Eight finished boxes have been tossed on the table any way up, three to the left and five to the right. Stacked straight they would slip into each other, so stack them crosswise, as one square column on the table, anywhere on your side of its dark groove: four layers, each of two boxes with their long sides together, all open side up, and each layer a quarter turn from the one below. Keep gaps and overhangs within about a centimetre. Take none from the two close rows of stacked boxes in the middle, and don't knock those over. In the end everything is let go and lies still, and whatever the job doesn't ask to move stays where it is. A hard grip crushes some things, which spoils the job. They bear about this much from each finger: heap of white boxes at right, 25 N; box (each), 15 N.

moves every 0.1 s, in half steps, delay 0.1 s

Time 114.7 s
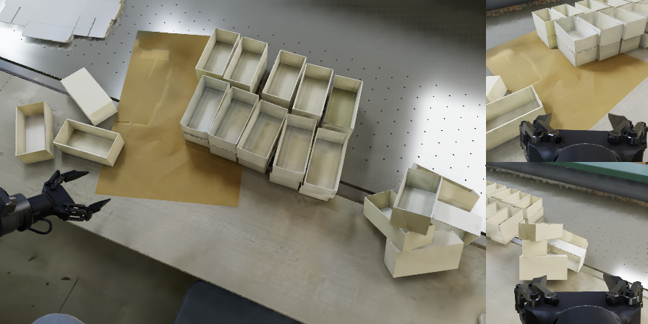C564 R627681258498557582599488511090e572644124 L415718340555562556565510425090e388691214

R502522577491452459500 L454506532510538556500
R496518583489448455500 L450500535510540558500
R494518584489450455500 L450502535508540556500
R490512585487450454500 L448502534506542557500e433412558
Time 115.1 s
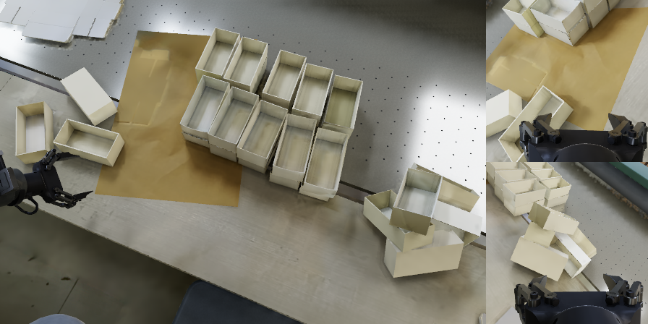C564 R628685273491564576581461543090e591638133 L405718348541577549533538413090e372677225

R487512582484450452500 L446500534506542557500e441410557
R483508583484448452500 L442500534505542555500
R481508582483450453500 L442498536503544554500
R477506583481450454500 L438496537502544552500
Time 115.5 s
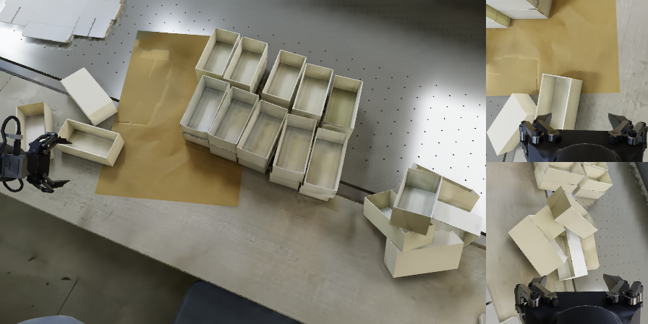C564 R627688288490576564543445571090e609634150 L394718355521588543486546413090e361662236

R469504584481450454500 L438496537502544552500
R466502583478450452500 L437498538502546550500
R461502580476450453500 L439498539500548546500
R455498582475450456500 L433500539502548544500
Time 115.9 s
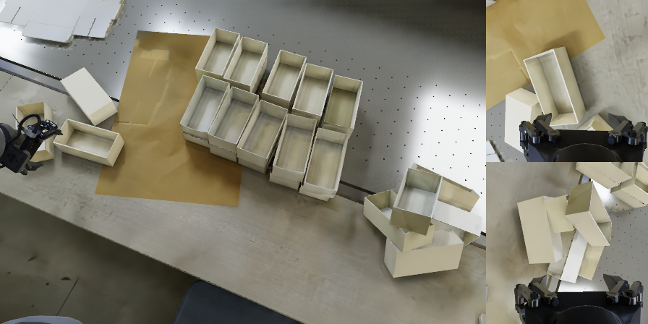C564 R623689302500587548496452587090e622631174 L382717364501591541441534427090e358652246

R452496579474450458500 L431502539502550544500
R446492579472450459500 L431508541500550540500
R445494575470450459500 L432512543501550535500e494462519
R438496573469448464500 L438528537500538527500e494458521
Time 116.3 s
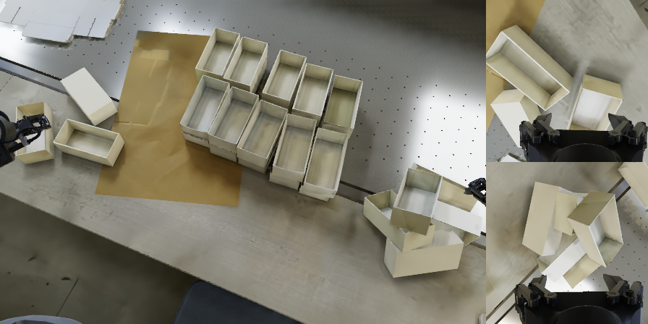C564 R614689317516594529449483584090e627625207 L367717375489588547408509462090e356645251

R434496570468448466500e468420654 L446536534501530521500
R433498564467448469500e451392645 L466534526499518511500
R439494558467448469500 L478534511497504503500
R447504551471454476500 L490518508
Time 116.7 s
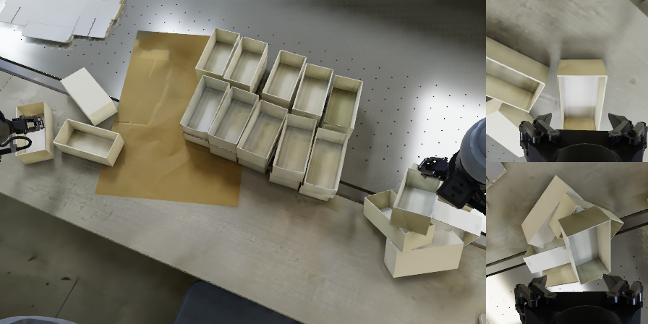C564 R603690327527595516423511563090e621613231 L360723380488586549403501476090e356640255

R454518538475462483500e439446589 L494508500e499478509
R478526522484480490500e457458554 L497504499e498476507
R498524513494492494500
R504514505
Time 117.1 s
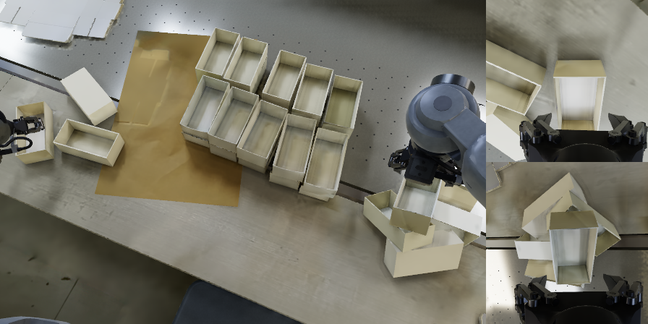C564 R596695334534594509413528542090e612603247 L359725380488587548403500476090e356637257

R500508500e495490504
Re496490501
hold
hold
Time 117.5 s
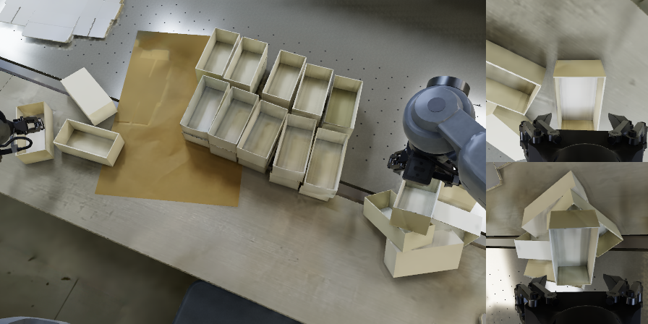C564 R596696334534594508413528541090e611603248 L359725380488587548403500476090e356637257

hold
hold
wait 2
R504506507
R508512512499498498500
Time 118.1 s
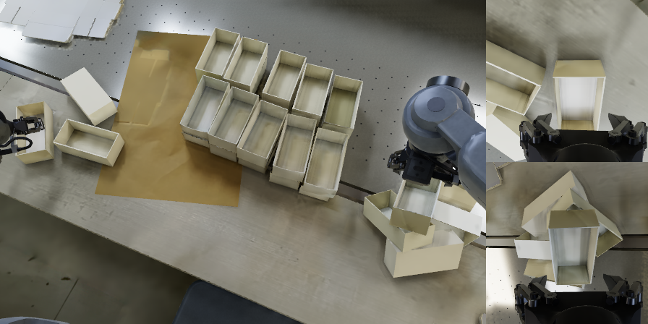C564 R596696334534594508413528541090e610602249 L359724380488587548403500476090e356637257

R514532510e487484511
R516548505e485482511
R528548501
R524550503
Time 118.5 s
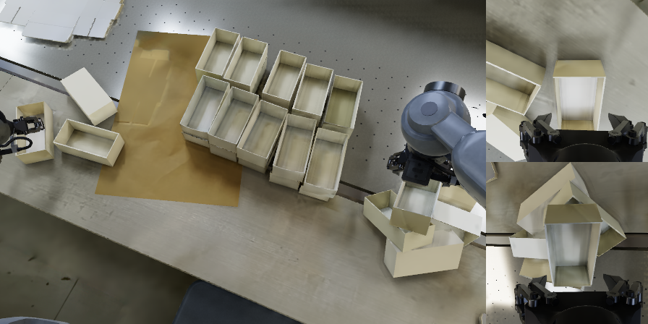C564 R599702336535593509413528540090e608601251 L359724380488587549403500476090e356637257

R517550501e493502511
R514544498e489494512
R513522502499500498495
R507512502500500500495
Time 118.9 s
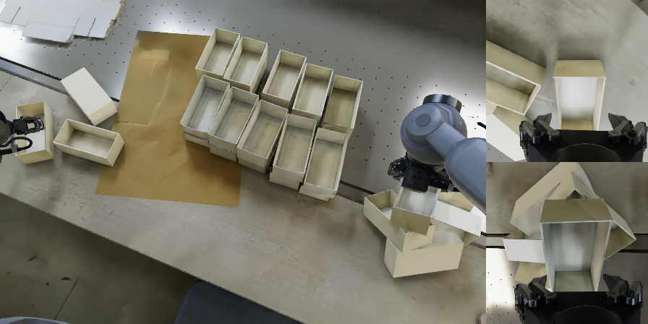C564 R602711337535593509413529541089e607602253 L359724380488587549403500476090e356637257

R504508501500500500494
R504506499500500500494e496494501
R502504499500500500494e496492501
R502500499500500500494
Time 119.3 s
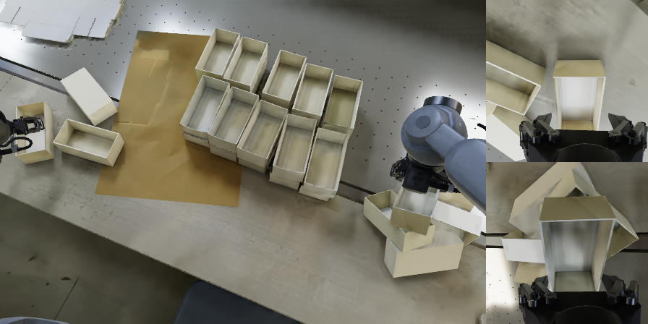C564 R603712337535593509413529541081e607602253 L359724380488587549403500476090e356637257

R498500501500500500494
R500500500500500500494
R500500500500500500494
R500500500500500500495
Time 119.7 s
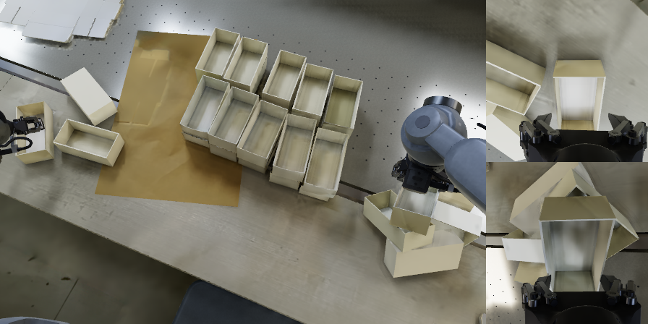C564 R603712337535593509413529541077e607601253 L359724380488587549403500476090e356637257

R500488500500500500495
R500474500500500500507
R495448497502498499500
R486428496504496501500
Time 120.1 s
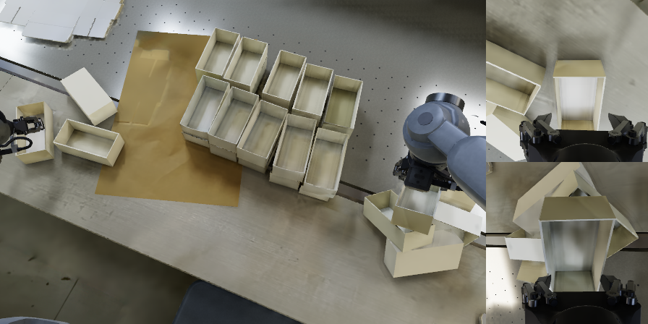C564 R602709337535593508413529540077e607599251 L359724380488587549403500476090e356637257

R457420485515492506500e509444442
R430424472522486510500e520446420
R408438457527482512500
R397452454530480515500
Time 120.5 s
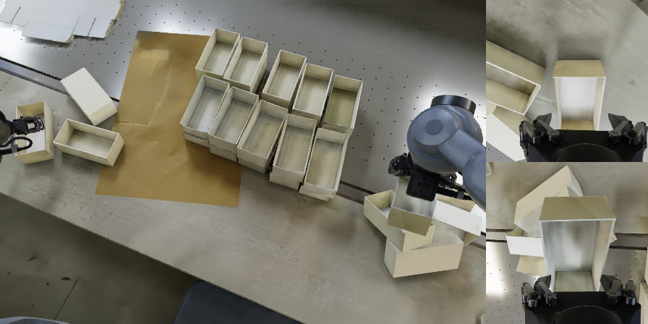C564 R592695333530593521409520537077e609591241 L359724380488587549403500476090e356637257

R385472449530480515500
R381484451530484515500
R374508451527486512500
R374524455527488510500
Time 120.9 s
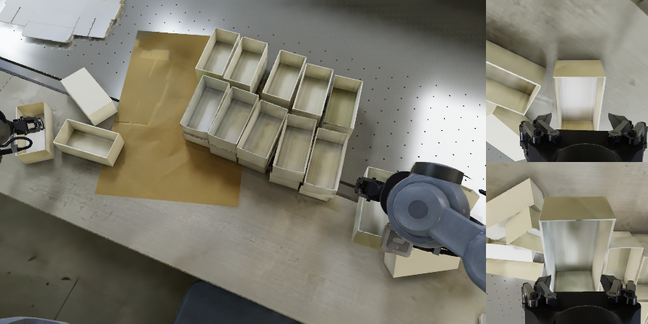C564 R566689324516586548404502529077e615592230 L359724380488587549403500476090e356637257

R373556459519492506500
R377578465513496502500
R392608472504500494500
R407628478498504492500
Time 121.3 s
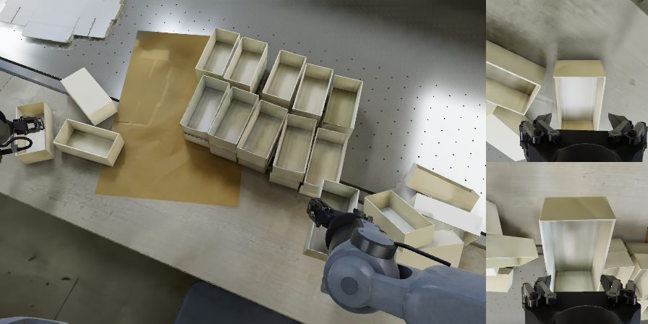C564 R547699320514579559405495530077e611596242 L359724380488587549403500476090e356637257

R433624488494502494500e418576641
R456610493494502494500e441582595
R479578494
R487554492
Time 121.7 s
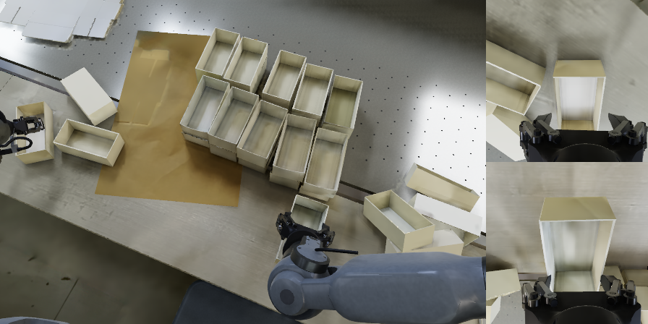C564 R536720319520579558406500534077e597607267 L359724380488587549403500476090e356637257

R497524497
R497508499e506514500
Re508510498
hold
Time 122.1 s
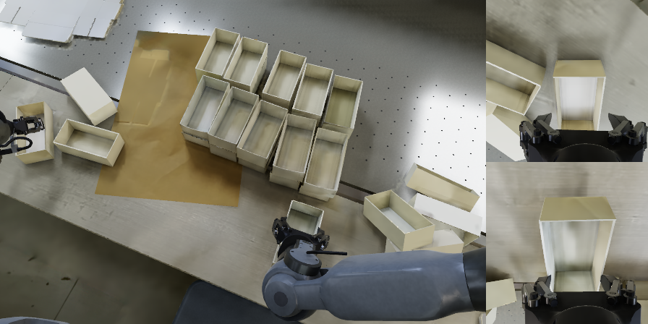C564 R535725319520580557406500533077e595612270 L359724380488587549403500476090e356637258

hold
hold
R500506500 L500504506
R500512500 L500508513499502498500
R501524497 L496524514
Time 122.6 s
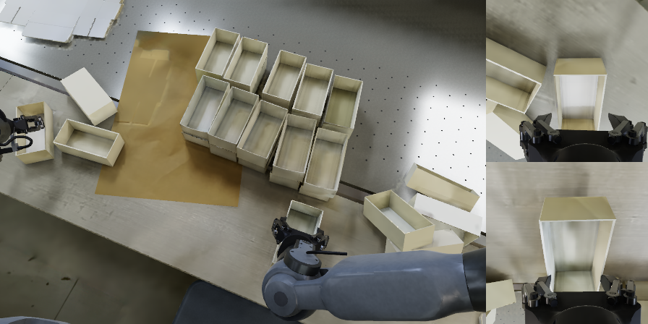C564 R535725319520579557406500533077e595614270 L359724382489586549403501476090e356637259

R499534496e506542504 L490536514
R499534496e508548504 L491538511
R498532494 L493532511
R499522496 L494524506498498501495
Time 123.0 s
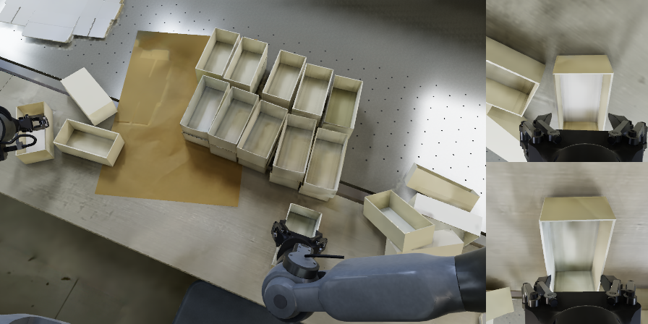C564 R535731319520579557406500533077e596619271 L359730386489586549403501477090e357635264

R499514498 L494516502498500501495
R499512496500500500514e511526494 L496508499501500502494
R499510496500498500513e512530492 L495504497501500502494
R500508494498500501510 L498504494498500501494
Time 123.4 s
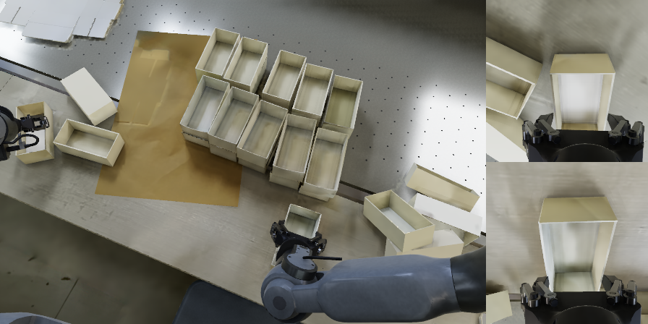C564 R535733319520579558405500533087e596623271 L358732387489586549403501476082e358634267

L500504494498500501494
L499504496498500501494
L499504496498500501494
L499504496500500500494
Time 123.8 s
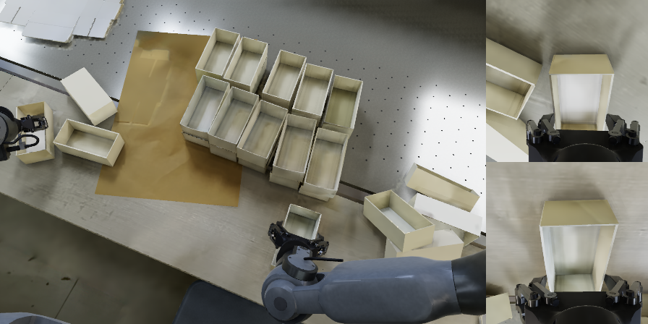C564 R535733319520579558406500533089e597624270 L358732387489586549403501476077e358634267

L501504496500500500495
L501504497498500501495
L499504498498500501507
L499502498
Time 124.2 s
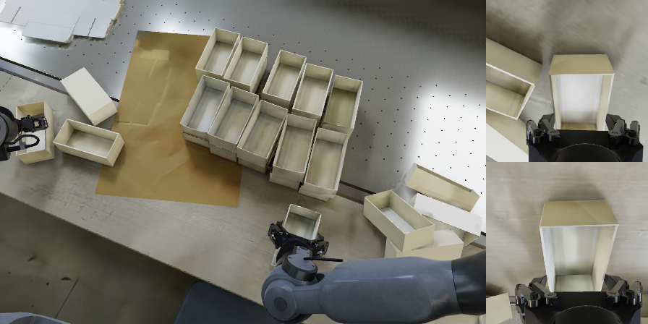C564 R535733319520579557406500533089e597624270 L358732387488586549403500476077e358634267

L499502498
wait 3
R499488496 L499490498
R498476492 L499476498
R496450487 L508446499501498497500
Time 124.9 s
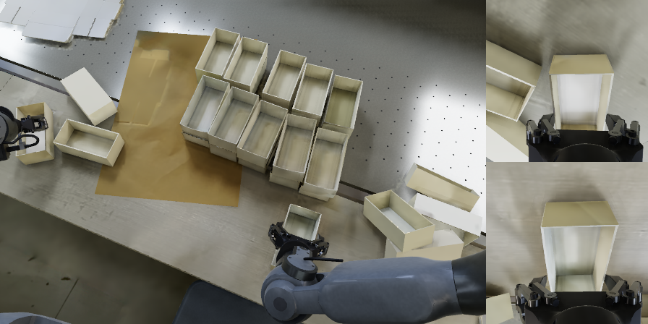C564 R535732318521580557406500533089e598623269 L358732385488587547403500476077e358634266

R498430482500498500500 L516418505505498496500
R525422486497488503500 L550400498505494490500
R553424489493480504500 L575398484501490485500
R593426495489478506500 L601398480503492484500
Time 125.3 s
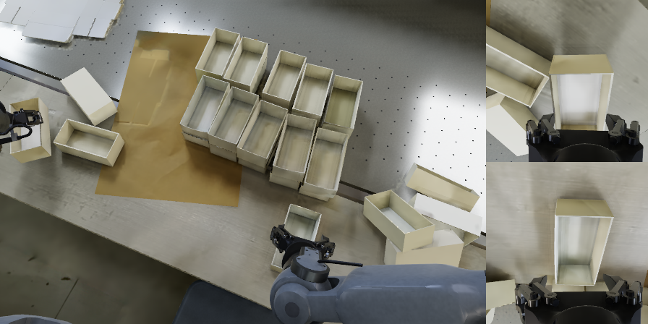C564 R536721313515582555403501525089e605615259 L363719381490589545404503472077e356637260

R611428497487472506500 L607402473503490484500e496498482
R627430503487476504500 L613412467503490482500e498494488
R631432508487478504500e546488321 L613418465503492484500
R629436515485476507500 L615428460504494486500
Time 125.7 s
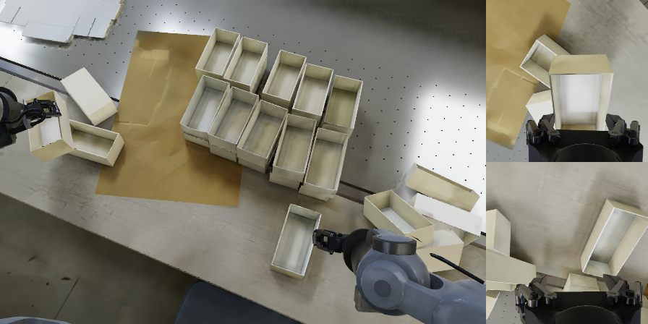C564 R555709310500590544400500500089e621605225 L385702374498590543408515464077e356638257

R630438517485478505500 L619430459504494486500
R628442519482480504500 L622438456504496488500
R630444518479480501500e399302533 L625442457505498490500
R634450511475480495500e376310572 L630450453505502490500
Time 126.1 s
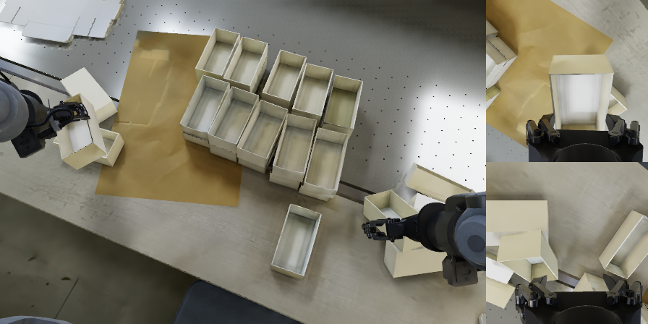C564 R574700312486594531402491481089e619594211 L409692363504590542412523459077e356638258

R637452512473484494500e388362587 L630454453506504492500
R607482513477492495500e416422591 L631464449506508494500
R569512519484498495500e445468588 L631470449507510496500
R526534508488498496500 L629482445506514500500
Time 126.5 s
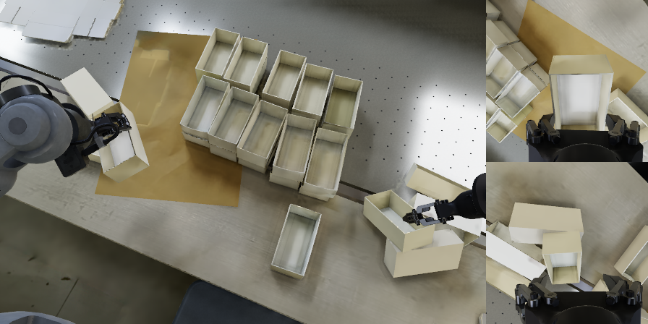C564 R594696315483597515404487474089e603573225 L439685351511589544412529462077e359634270

R505536503495498497500 L630488447509516501500
R498522501e471486533 L625500444508520504500
R497508499e458474533 L622510443506524506500
R504500494 L617520447508526510500
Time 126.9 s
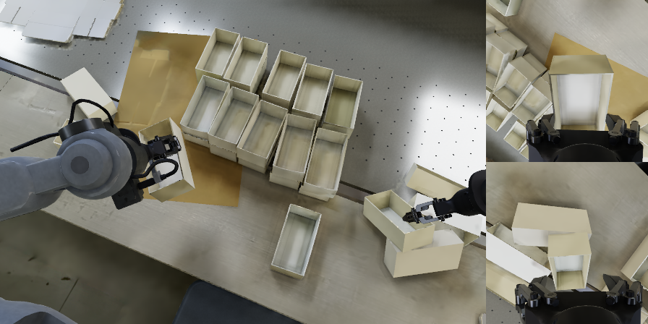C564 R594701316483598514404487474089e599572233 L462685342514587546408529474077e366628287

R504498499 L615526447508528512500
Re465482522 L611536447506530513500
Re458478526 L606544451507532515500
R507498496 L596554454508532516500e644442592
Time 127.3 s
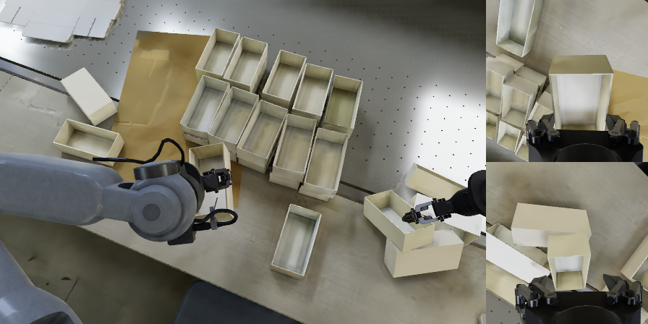C564 R594701315483598513404487474089e594569236 L485691331516586548402521495077e388620311

L593560457508534516500e655440575
L580566468508534518500
Re469488521 L577574471506532517500
Re469486521 L560576476504524513500e625498528
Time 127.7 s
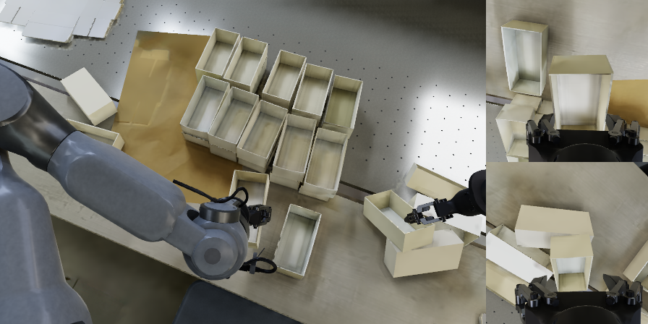C564 R594701315483598513404487474089e591567238 L506707321517586547403506524077e420613326

R503500497 L545570483504518511500e607498518
L524548496504510507500
L513532500
L507514502
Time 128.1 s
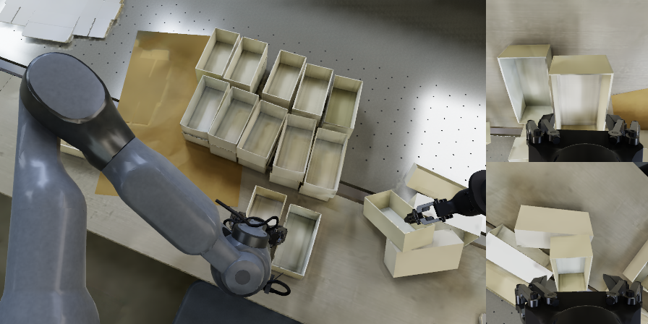C564 R594701315484598513404488474089e589566239 L511718318516587547406500533077e436614330

L507500502
L507494502
L507494502
L507494502
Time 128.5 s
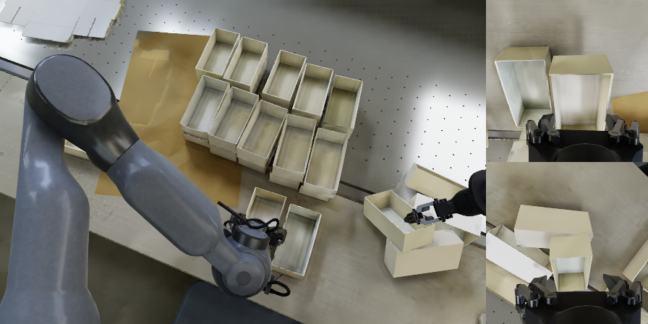C564 R594701315484598513404488474089e588566240 L511720318516587547405499533077e437616330

L507494502
L507494502
L504496501
hold
hold
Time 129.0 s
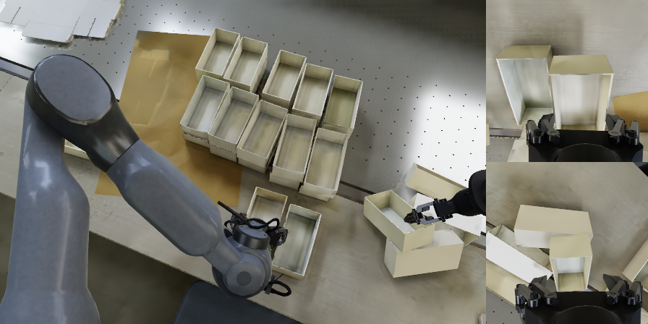C564 R594701315484598513404488474089e588566240 L512720319517586548405500532077e437616330

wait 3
R502508506499496498500 L500504500
R502516514499492498500 L500510500
R498536513 L499524503499502503500
R492554509 L498536507
R489564506 L498542507
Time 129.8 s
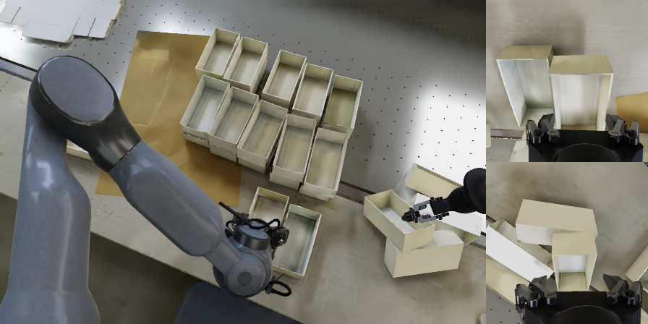C564 R594706318484598513405489470089e589569244 L513723319517586547406501533077e438617330

R489564504 L497544503
R491554505 L494538500
R493546504 L494532500
R495530504499500498495 L496522499
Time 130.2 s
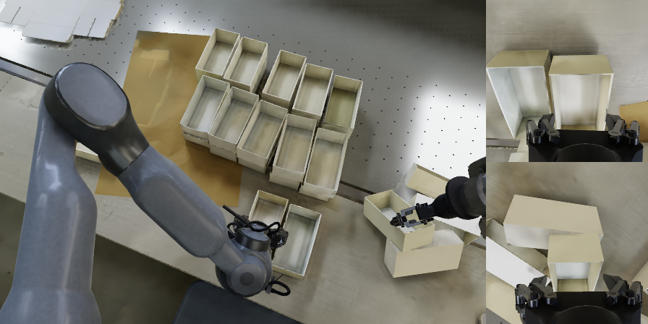C564 R592717319484598512405488470089e590574249 L513730320517586547406500534077e440621331

R496520501499500498495 L496516499
R496510501500500500494 L496510499500502500514
R497506499500500500494 L496508499499502503508
R500504500500500500494 L493506498
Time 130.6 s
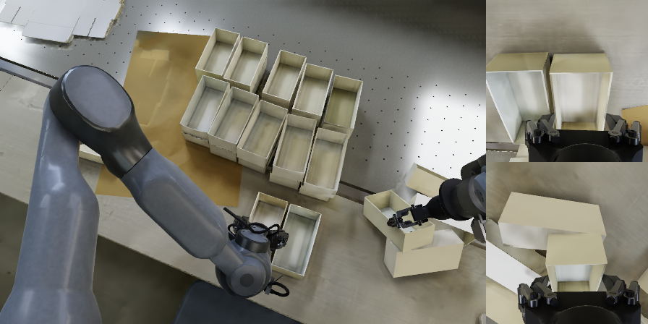C564 R592719319485598512405489471083e590576251 L513731320518586547406500534083e440622331

R500502500500500500494 L496504501
R500502500500500500494 L496502501
R500502500500500500494 L496502499
R500502500500500500494 L497502499
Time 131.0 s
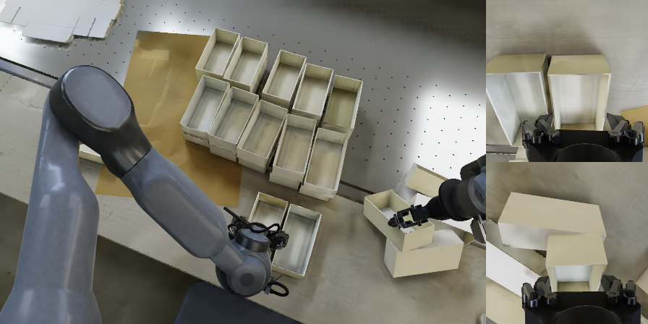C564 R592719319485598512405489471077e590576251 L513732320517587547406500534085e440622331

R500502500500500500495
R500502500500500500495
R500502500500500500507
hold
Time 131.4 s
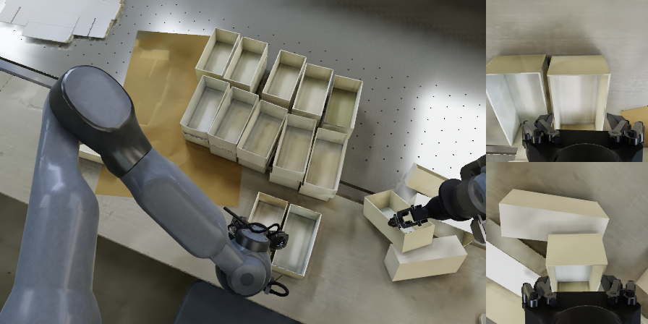C564 R592719319485598512405489471077e591576251 L513732320517587547406499534085e440622331

hold
hold
hold
hold
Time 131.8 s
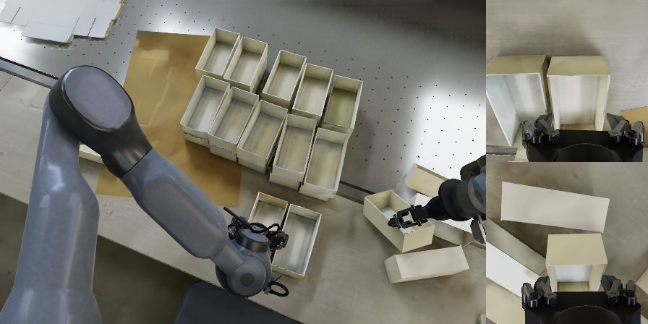C564 R592720319485598512405489471077e591576251 L512732320517587547406499534085e440622331

hold
L500498500498500494500
L500496500496500489500
L497492499493500479500
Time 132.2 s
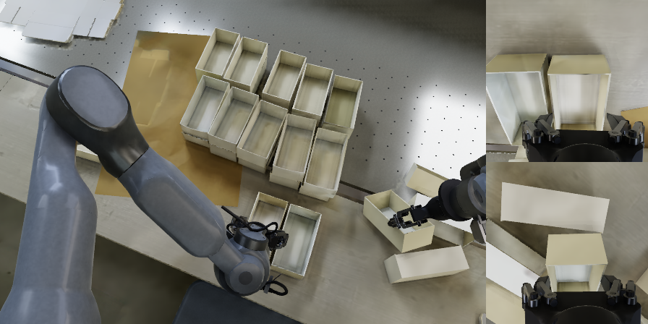C564 R592720319485598512405489471077e591576251 L513731320519587546406502534085e437623331

L497490499491500471500
L493490498489498472500e384532479
L493488498489498474500e386538472
L500492494491500480500
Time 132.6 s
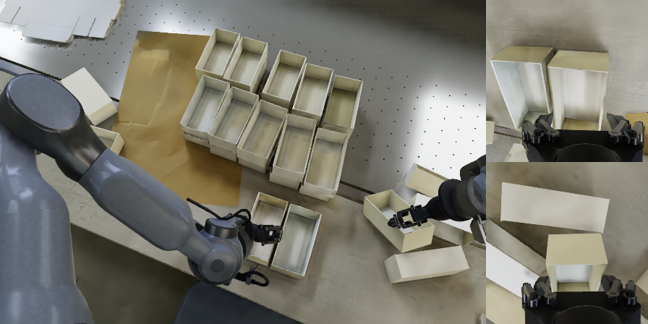C564 R592720319485598512405489471077e591576251 L512729320535584541408522533085e420626328

L506494494496500489500
L514496491
L520498491e507520502
L517498494e504522501
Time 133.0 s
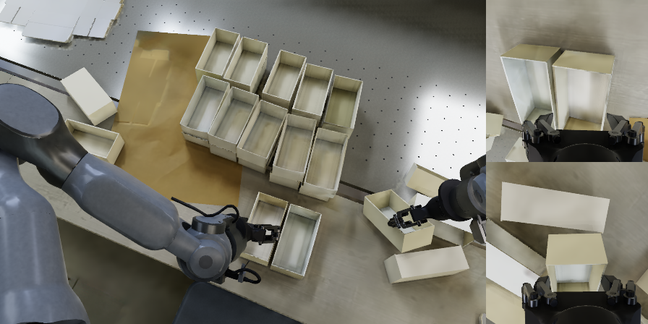C564 R592720319485598512405489471077e591576251 L514729319541583538410530532085e412629326

L511498496
L508498498
L506498498
hold
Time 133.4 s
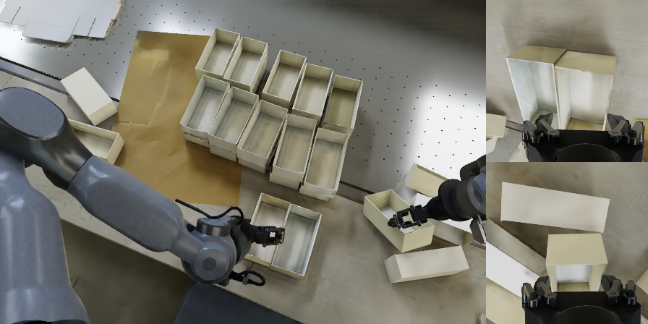C564 R592720319485598512405489471077e591576251 L515729318541583538410530532085e413631326

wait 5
R500484500 L497486503
R500470500 L495474504
R501436502 L482448508
R500410500 L472432511498498501500
